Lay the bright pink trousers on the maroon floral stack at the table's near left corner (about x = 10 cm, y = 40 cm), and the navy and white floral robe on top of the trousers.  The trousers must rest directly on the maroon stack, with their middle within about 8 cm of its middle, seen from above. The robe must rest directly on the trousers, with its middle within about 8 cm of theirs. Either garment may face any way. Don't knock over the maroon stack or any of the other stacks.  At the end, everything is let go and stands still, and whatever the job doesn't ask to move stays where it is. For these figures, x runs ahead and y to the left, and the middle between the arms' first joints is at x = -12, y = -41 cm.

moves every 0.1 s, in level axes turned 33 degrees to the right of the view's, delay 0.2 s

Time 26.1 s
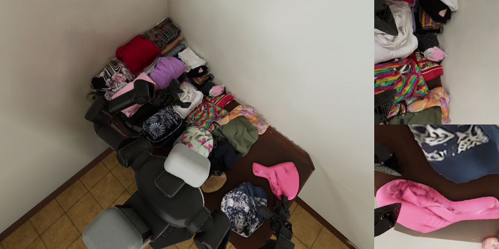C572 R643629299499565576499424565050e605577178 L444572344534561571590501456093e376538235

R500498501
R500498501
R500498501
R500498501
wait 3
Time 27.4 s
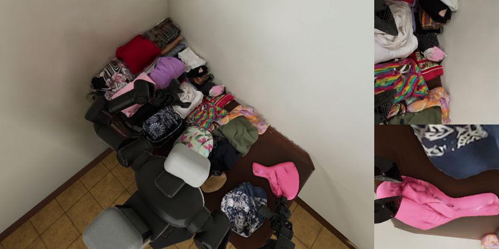C572 R643627300499564577499423564017e605577178 L444572344534561571590501456093e376538235

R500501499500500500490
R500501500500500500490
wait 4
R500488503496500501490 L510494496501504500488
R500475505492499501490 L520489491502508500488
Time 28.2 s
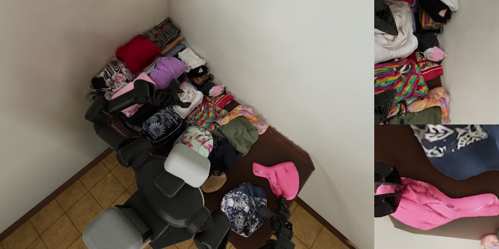C572 R643628300499564577499423564011e605576178 L444572344534561571590501456093e376538235

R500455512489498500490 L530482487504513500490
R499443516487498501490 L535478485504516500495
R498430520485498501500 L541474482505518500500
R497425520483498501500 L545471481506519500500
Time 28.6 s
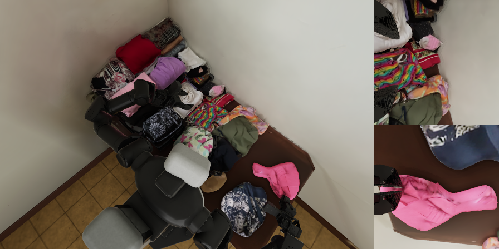C572 R644618301497575566500434575002e611573183 L453567340544559567583501444081e376537235

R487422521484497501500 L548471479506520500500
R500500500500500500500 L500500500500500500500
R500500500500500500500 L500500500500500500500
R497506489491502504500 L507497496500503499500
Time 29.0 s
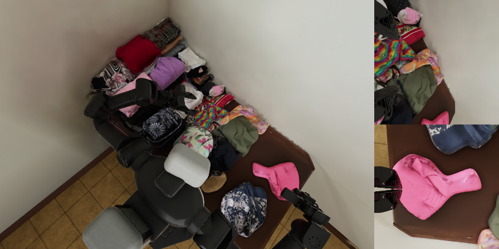C572 R642593308495586550500449586000e624561197 L468558334559555559568505427081e375531239

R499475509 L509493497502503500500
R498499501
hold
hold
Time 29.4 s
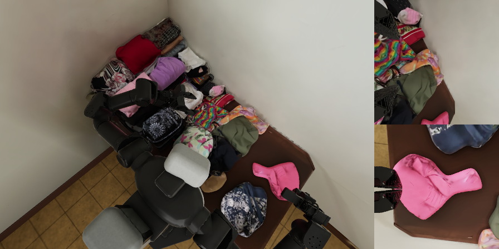C572 R642593307494588547502453588000e624561197 L469557333560555559568505426081e375532239

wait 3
R500509495505500499540
R500519491509500498540
R501533483512501499540
R502538480515501498525
R502543476516501498513
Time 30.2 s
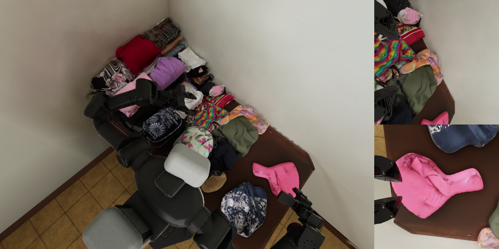C572 R642598305495583555500445583031e620565191 L469557333560554559568505426081e375532239

R502543476516501498506
R503541483511502499500
R502539491507501500500
R500530502504500500500
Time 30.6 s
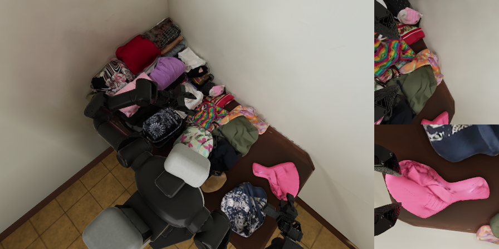C572 R643613298498568573498427568049e607574177 L469557333560554559568505426081e375532239

R500527505
R499517509
R499513507
R500506504
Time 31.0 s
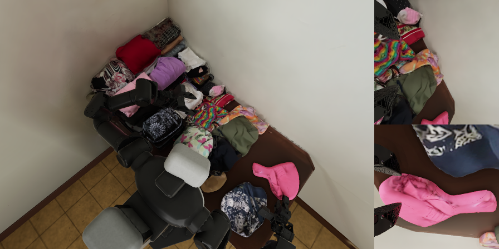C572 R643625299499565576498424564049e604577177 L469557333560554559568505426081e375532239

R500502501
hold
hold
R500500501500500500460
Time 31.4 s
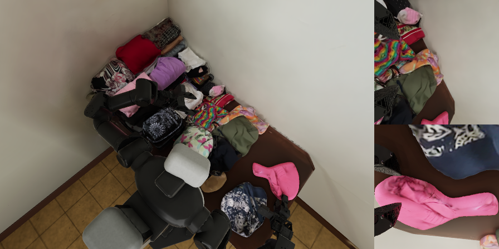C572 R643627300498565576499424565049e604577178 L469557333560554559568505426081e375532239

R500500501500500500460
R500500500500500500460
R501500499500500500478
R500500500500500500489
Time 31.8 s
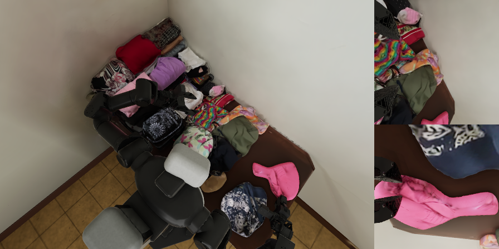C572 R643627300498564576499424564017e604577178 L469557333560554559568505426081e375532239

R500500500500500500489
R500500500500500500489
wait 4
R500493501498500500490 L504497498500502500500
R500486503496500501490 L509495495501505500500
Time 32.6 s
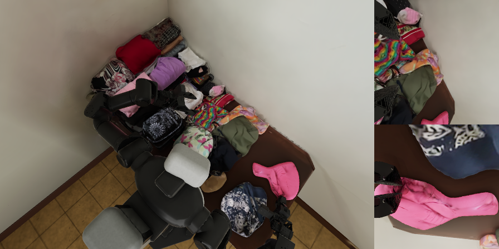C572 R643627300498564576498424564012e604577179 L469557333560554559568505426081e375532239

R500477506495499500490 L514492494502507500500
R500472508494499500490 L516491492502507500500
R500464510492499500490 L519489491502508501500
R500460511491499501490 L522488490502509501500
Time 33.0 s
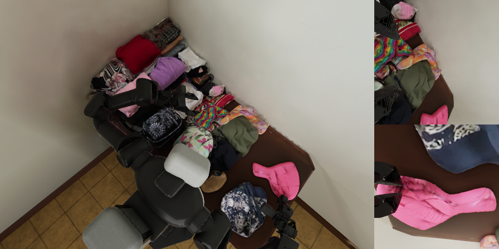C572 R643622301498570571499429570012e607576181 L473555331564553555562506422081e375530240

R499453514489498501490 L525486488502511500500
R498450514488498501490 L527486486502513500500
R496442516487498500490 L529484486503513501500
R494439516485498500490 L530483487504513501500
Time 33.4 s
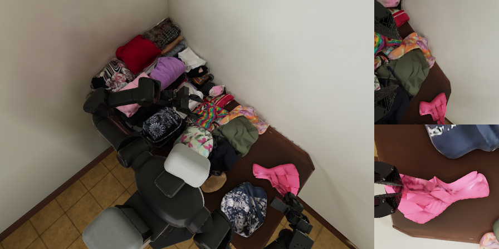C572 R643607304495581559501441581012e616569189 L483549327572551547551508414081e376523242

R479436516488498501490 L531483486504514500500
R467437514490499502490e525453529 L530485487503514500500
R453443511493499502490e520455523 L530486486502513501500
R452448506494499500490 L530485487503513501500
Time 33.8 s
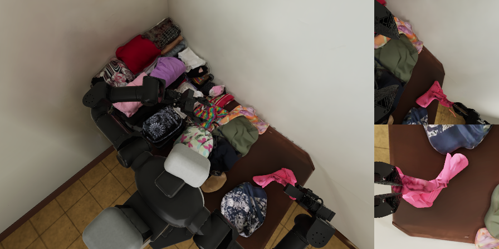C572 R637584308492591541502459591011e627556203 L496541321581548535533513406081e378511247

R445452506494499502490 L532484486503514501500
R445449507495499502490e505464534 L531485487503513501500
R442451509497499501490e506449530 L533489489503512501500
R445456506496499500490 L536492490503511500500
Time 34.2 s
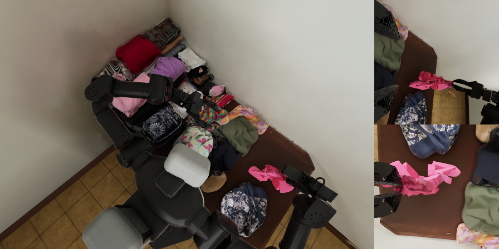C572 R617565310488595530504470595011e631542215 L509535314586547520514517402081e383499253

R439466507497498500490 L535501494501508500500
R435471508499497499490 L534507497500505501500
R431477507499496498490 L530512500
R432479507499497498490 L528513500500502500500
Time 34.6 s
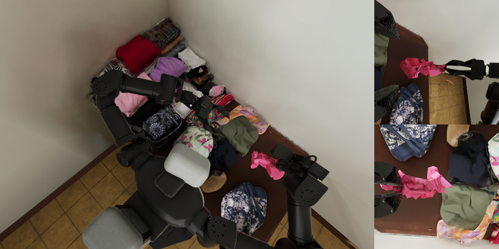C572 R594550313486596525505476597011e631525228 L522532311588546511501521402081e392489260

R440481506499497499490 L523513501
R447483505499497499490 L520513502
R459487504 L517510502
R467489503499498499490 L514508501
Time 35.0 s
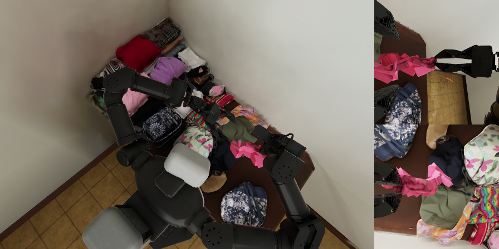C572 R568543316486596522502478598011e623513243 L533536311588546509499521402081e400485267

R483494502e490485508 L508505500
R494497501 L503502500
R501498501
hold
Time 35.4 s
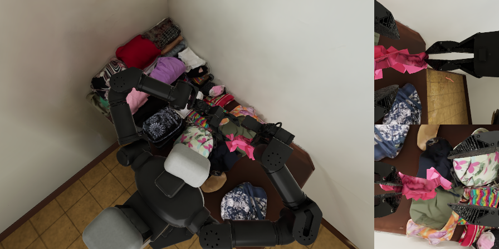C572 R557540316486597520500479598011e616507250 L537539312588546509499521402081e404484271

hold
hold
hold
hold
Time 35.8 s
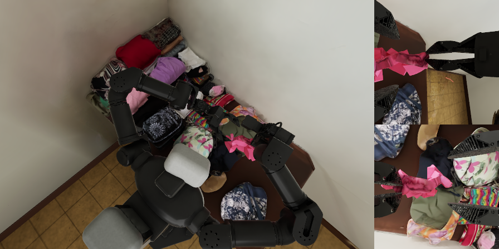C572 R557539316486597520500479598011e616506250 L537539312588546509499521402081e404484271

hold
hold
hold
hold
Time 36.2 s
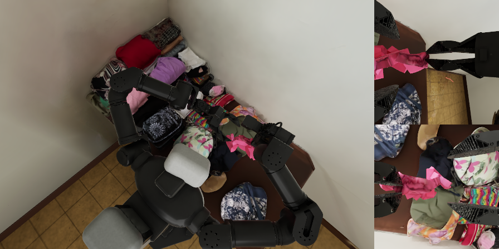C572 R557539317486597521500479598011e616506250 L537539312588546509499521402081e404484271

hold
hold
hold
hold
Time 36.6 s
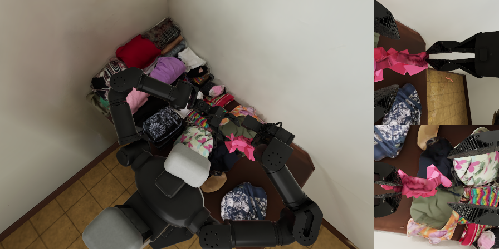C572 R557539317486597521500479598011e616506250 L537539312588546509499521402081e404484271

hold
hold
hold
hold
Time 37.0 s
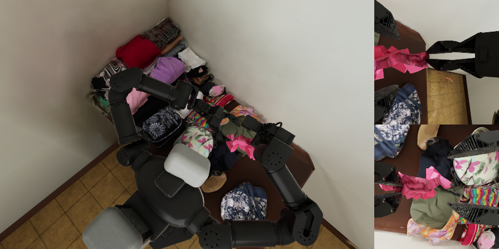C572 R557539317486597521500479598011e616506250 L537539312588546509499521402081e404484271

hold
hold
hold
hold
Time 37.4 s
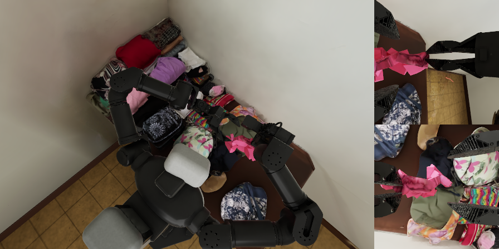C572 R557539317486597521500479598011e616506250 L537539312588546509499521402081e404484271

hold
hold
hold
hold
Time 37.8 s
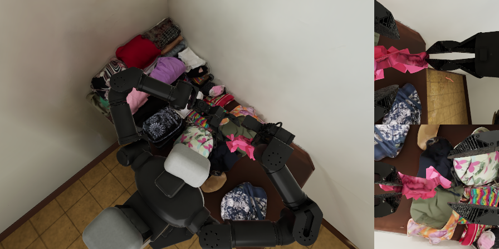C572 R557539317486597521500479598011e616506250 L537539312588546509499521402081e404484271

hold
hold
hold
hold
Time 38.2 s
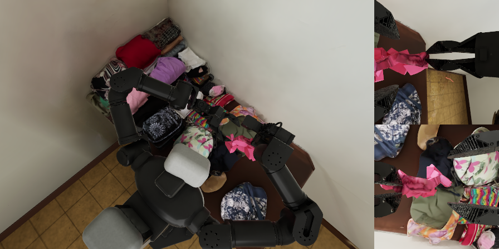C572 R557539317486597521500479598011e616506250 L537539312588546509499521402081e404484271

hold
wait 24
L514507501
L527514503
L536520502
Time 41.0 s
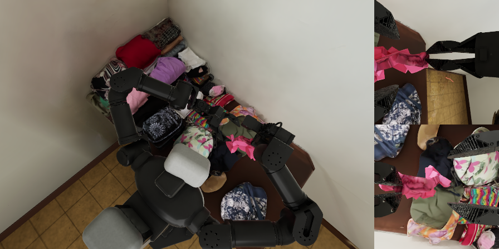C572 R557539317486597521500479598011e616506250 L538539312588546509499521402081e406484272

L537521503
L532518501
L525514501
L513507501
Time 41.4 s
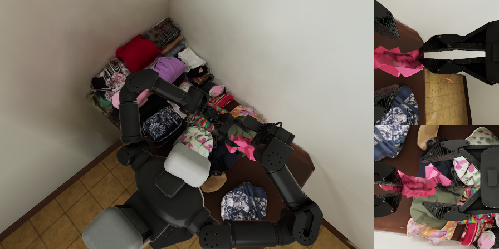C572 R557539317486597521500479598011e616506250 L551546313588546509499521402081e417484279

L504502500
hold
hold
hold
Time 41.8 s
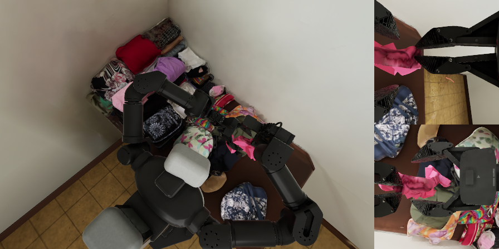C572 R557539317486597521500479598011e616506250 L556549313588546508499520402081e423485283

hold
hold
L500499501500500500460
L500500501500500500460
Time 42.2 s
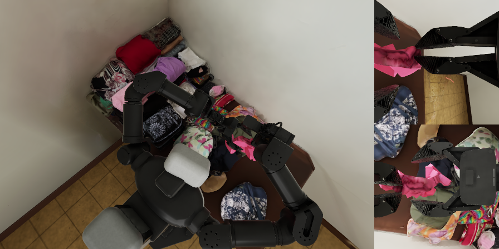C572 R557539317486597521500479598011e616506250 L556549314588546509499520402081e423485283

L500500500500500500460
L500500499500500500460
L501501497500501501460
L501501496500501501466
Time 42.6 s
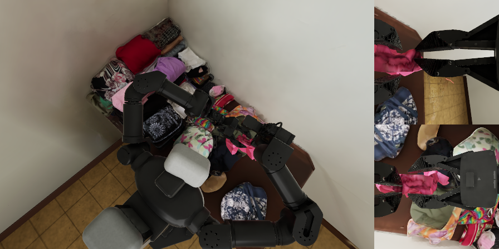C572 R557539316486597520500480598010e616506250 L556549315588546509500521402040e422485282

R500499502 L502501493500502500479
R500499502 L502502493500502500480
R500499502 L502501493500502500480
R500499502 L502501493
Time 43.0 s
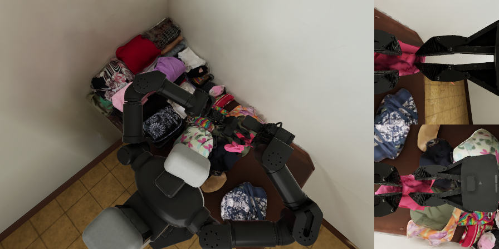C572 R557540316486597520500480598010e617506250 L555548316588546511500521402021e422485282

R500499502 L502501493
R500499502 L502501493
R500499502 L502501493
R500499503 L502501493
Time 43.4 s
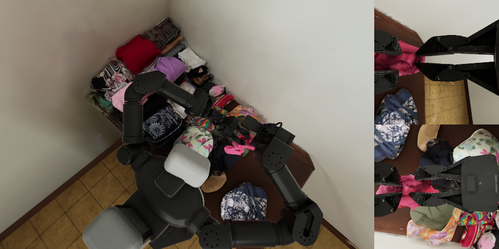C572 R557540316486597520500480598010e617506250 L555548316588546510500521402021e422485282

R500499503 L502501493
R500499503 L502501493
R500499502 L502501493
R500499502 L502501493
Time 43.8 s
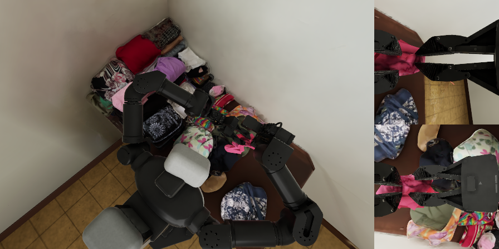C572 R557540316486597520500480598010e617506250 L555548316588546510500522402021e422485282

R500499503 L502501493
R500499503 L502501493
R500499503 L502501493
R500499503 L502501493
R500499503 L502501493
R500499503501501500540 L502501493
R500499503501501500540 L502501493
R499499502501500500535 L502501495
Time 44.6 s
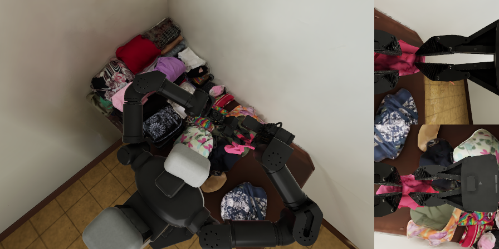C572 R557540316486597520500480598012e617506250 L555548316588546510500521402021e422485282

R499500500501500500517 L501501500500500500481
R499501499500500500506 L500499504500499500482
L500498504500499500482
L499499503
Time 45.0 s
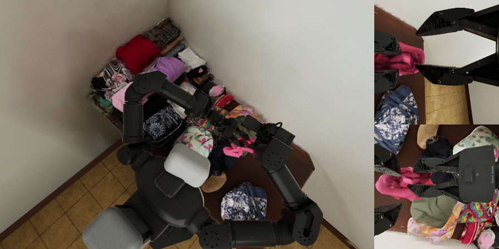C572 R557539317486597522500478598049e616506250 L556549313588547508498521402019e423485283

hold
hold
R511497497 L490492506499496500490
R521493495 L480486511498493499490
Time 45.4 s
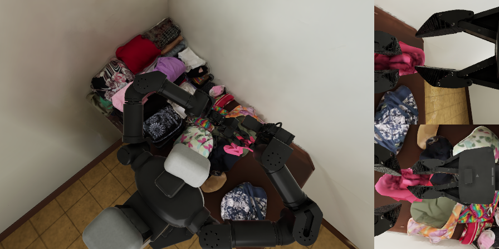C572 R557539317486597521500478598050e617506249 L556549313588547508498521402019e422485282

R539487489 L466473518498488498490
R550484484e527495458 L455468522496485499490
R550499469506502499500e534502441 L449460526496483498490
R543515457510503498500 L446457527497481498490
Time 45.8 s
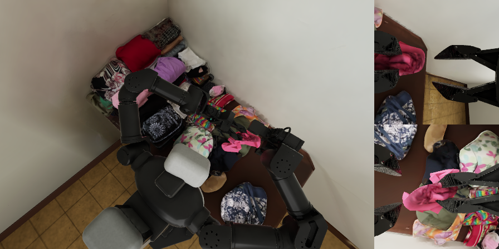C572 R568536313486597520499480598050e622507241 L546542319587547518511517402019e414483277

R530530445510502497500 L445457527497481498490
R522536444510502496500 L446456527496481498490
R518540442510502495500 L444457528496480497490
R518541442511502496500 L442455527497480497490
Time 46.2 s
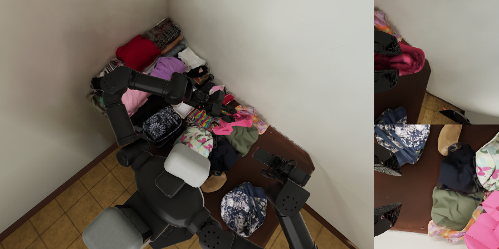C572 R584543296489594533502467594050e633511212 L524527330580548537537510408019e400482264

R519540441511503496500 L438460521498479498490
R519541440510504496500 L435463517499477498490
R518542441509503497500e393465366 L434467511500477498490
R519543440509505498500 L432469508501476498490
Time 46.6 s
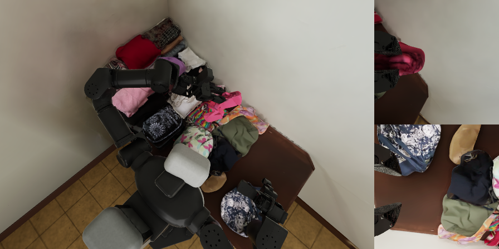C572 R591559274496587549502451587050e625515169 L500512339566548557563505423019e391483253

R520548433507506497500e357427434 L432470506501476498490
R513553430507506499500e375452467 L432472506500476498490
R505555432505505501500 L431472506500476498490
R499553441506504503500 L431472506500476498490
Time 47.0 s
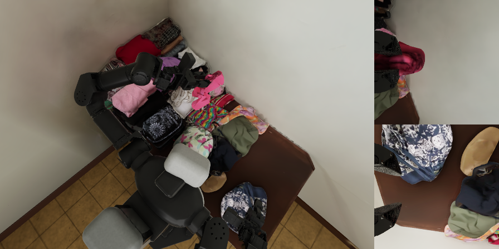C572 R597574253501578563499437578050e583501132 L472501343543548577586504449019e384488245

R495551446507504503500 L431473505500476498490
R496550447507503502500e487491503 L431474504500476498490
R493550447506502502500e497498501 L431479498500477498490
R492549449506502502500 L430483492500478498490
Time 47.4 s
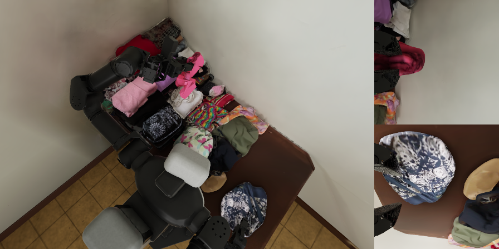C572 R598594230503571570500429571050e558498129 L443490345515548587598502482019e381491240

R493538460505501502500 L431489482500480499490
R497529471504501501500e514506498 L432493475500481499490
R499515486e522493502 L435496472501481499490
R495507493 L435498472501482499490
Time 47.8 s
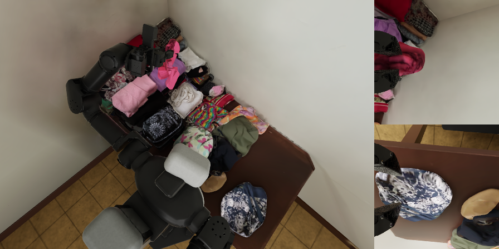C572 R596611212503565576502424565050e557501128 L414484340487548587599501514019e379495237

R498500499 L436498471501482499490
Re518488505 L429498467500480500490
Re523485506 L423498464500478500490e499493453
R495500500 L425499466500479500490e502492458
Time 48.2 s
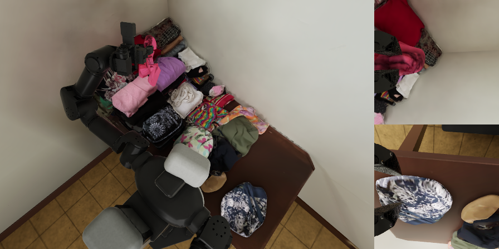C572 R596614209504564576502423564050e562499128 L389483329466547581592500538019e376500229

L429499468500479500490
Re523488507 L430499468500480500490
Re530485510 L432501467500481500490e509487467
R496501498 L432503464500481500490e512484465
